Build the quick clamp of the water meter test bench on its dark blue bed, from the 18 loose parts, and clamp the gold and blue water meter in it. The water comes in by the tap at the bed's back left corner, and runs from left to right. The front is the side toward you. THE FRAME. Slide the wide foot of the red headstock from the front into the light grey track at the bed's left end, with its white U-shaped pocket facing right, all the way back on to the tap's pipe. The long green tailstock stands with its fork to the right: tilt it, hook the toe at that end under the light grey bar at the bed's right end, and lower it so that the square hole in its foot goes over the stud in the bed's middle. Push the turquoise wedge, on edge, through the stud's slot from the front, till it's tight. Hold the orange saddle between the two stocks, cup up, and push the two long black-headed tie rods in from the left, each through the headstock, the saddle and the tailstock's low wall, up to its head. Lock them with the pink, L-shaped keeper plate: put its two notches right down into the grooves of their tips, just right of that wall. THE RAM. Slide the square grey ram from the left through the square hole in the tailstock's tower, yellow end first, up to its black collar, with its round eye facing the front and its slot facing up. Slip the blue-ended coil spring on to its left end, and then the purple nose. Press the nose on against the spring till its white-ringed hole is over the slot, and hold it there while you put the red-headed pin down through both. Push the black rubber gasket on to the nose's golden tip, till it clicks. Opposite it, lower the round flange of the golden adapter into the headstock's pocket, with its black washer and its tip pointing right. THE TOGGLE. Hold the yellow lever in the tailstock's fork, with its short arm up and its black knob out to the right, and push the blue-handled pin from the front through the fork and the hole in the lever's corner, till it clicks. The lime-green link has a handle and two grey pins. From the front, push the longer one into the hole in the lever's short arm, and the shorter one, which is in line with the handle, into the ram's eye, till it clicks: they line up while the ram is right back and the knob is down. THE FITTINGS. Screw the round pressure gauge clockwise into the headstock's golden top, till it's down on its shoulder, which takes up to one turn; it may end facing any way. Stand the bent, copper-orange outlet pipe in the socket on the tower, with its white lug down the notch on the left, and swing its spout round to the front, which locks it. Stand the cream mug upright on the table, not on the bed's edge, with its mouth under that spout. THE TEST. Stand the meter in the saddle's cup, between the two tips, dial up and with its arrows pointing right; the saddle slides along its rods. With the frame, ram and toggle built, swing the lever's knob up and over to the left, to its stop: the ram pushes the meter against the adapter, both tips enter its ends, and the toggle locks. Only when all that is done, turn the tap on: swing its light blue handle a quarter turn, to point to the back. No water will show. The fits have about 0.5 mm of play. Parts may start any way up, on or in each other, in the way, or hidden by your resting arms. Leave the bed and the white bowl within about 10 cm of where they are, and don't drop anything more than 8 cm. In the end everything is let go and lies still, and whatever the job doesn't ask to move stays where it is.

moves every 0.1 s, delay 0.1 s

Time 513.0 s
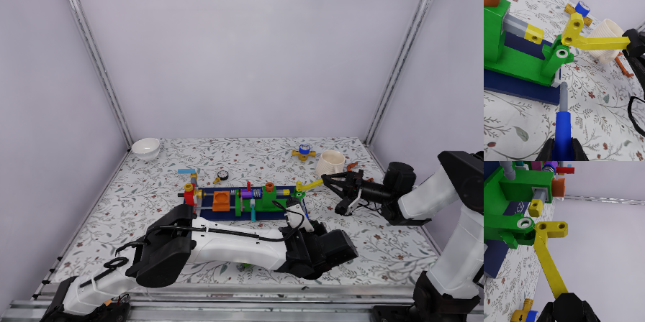C539 R565628382412508547489401497020 L546641351524543587587451501012

R501503501
R501503500
R501502500
R501502500
R501502500
R501502500
R500500500
R499498499
R499498499
R499497499498500500490
R499496499
R499495499
R499495499
R498495499
R498495499
R498495499
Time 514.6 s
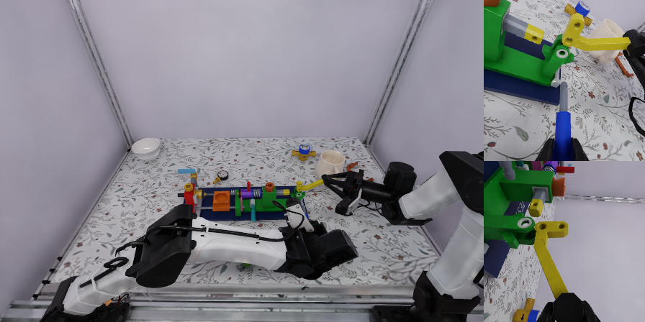C539 R565628382413509548489401498020 L546641351524543587587451501012

R498495500
R498496500
R498496500
R498496500
R499496500
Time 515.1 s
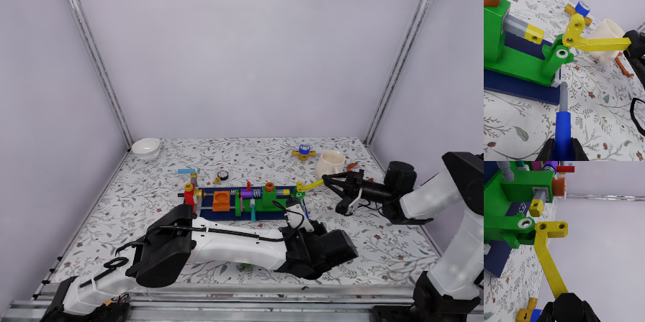C539 R565628381413510548489401501020 L546641351524543587587451501012

R499496501
R500496501
R499497501
R500497501
R500497501
R500497501
R500497501
R500497501
R500497501
R499497501
R499497500
R500497501
R500497501
R500497501
R500498501
R499498501
hold
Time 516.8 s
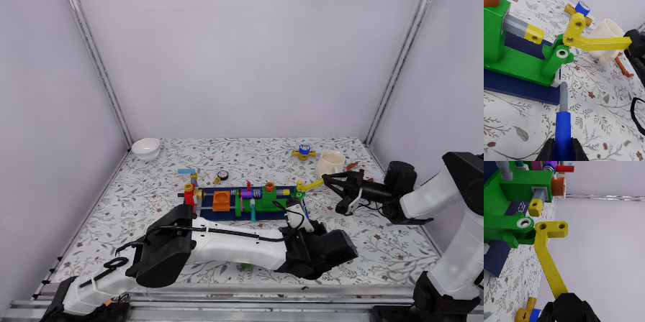C539 R565627381413510548489401500020 L546641351524543587587451501012

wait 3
R500499500
R500499501
R500500501
R500501501
R500503500
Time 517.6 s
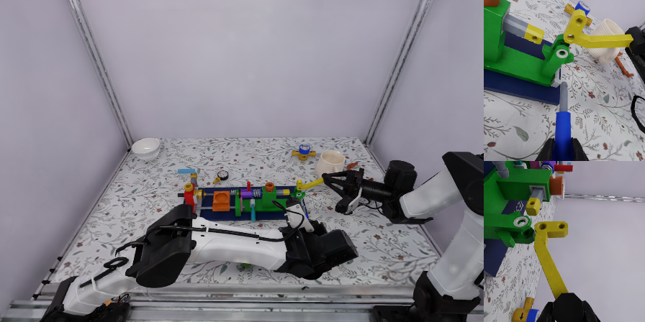C539 R565627382413509548489401499020 L546641351524543587587451501012

R500505499
R500505499
R500506499
R500507499
R500509499
R500509499
